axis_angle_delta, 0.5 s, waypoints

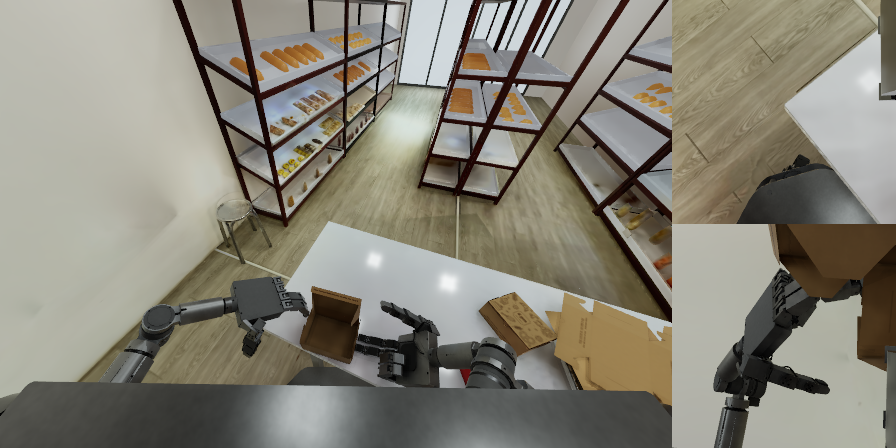R 279 -110 154, 32 86 39, 55 -50 67, 162, tips -101 4 163, -213 -171 119, -192 -197 120, -52 -80 42, -34 -101 43. L 294 234 93, -21 36 -91, 91 -26 -32, 168, tips -105 4 160, -203 185 111, -181 210 110, -47 84 40, -29 104 41. Base. Camera 33 -2 817, 72 1 -70, 1 -100 0

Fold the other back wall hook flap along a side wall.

right rotation: 0.27 -0.07 -0.96 0.1; gripper: 16.1; thumb: 0.0 0.0 0.0; index: 0.1 0.0 0.1; middle: 0.0 0.0 0.0; ring: 0.0 0.0 0.0; little: 0.0 0.0 0.0
left position: -0.5 -0.6 0.0; rotation: -0.89 0.21 -0.40 0.1; thumb: 0.0 0.0 0.0; index: 0.0 0.0 0.0; little: 0.0 0.0 0.0
base: 0.0 0.0 0.0
